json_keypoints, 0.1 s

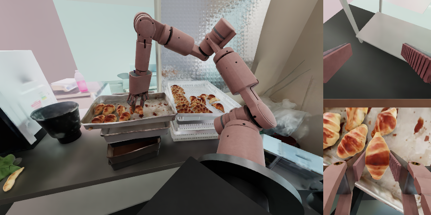R 456 -276 304, 34 -2 -94, -4 -100 0, 38. L 571 467 -172, 73 3 -68, 3 -100 -1, 81. Base. Head -44 29. Camera 37 -34 567, 63 -61 -49, -70 -72 0
{"right": {"points": [415.8, -273.5, 416.6, 457.2, -246.7, 303.4, 455.0, -304.4, 303.6]}, "left": {"points": [483.0, 462.4, -90.7, 572.6, 416.0, -173.1, 569.2, 517.2, -171.6]}, "base": [0.0, 0.0, 0.000], "head": [-0.772, 0.499]}

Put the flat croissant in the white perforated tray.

{"right": {"points": [415.9, -273.8, 427.2, 457.3, -247.7, 314.0, 455.1, -303.9, 314.2]}, "left": {"points": [482.9, 462.6, -90.8, 572.5, 416.1, -173.0, 569.2, 517.3, -171.6]}, "base": [0.0, 0.0, -0.001], "head": [-0.769, 0.497]}
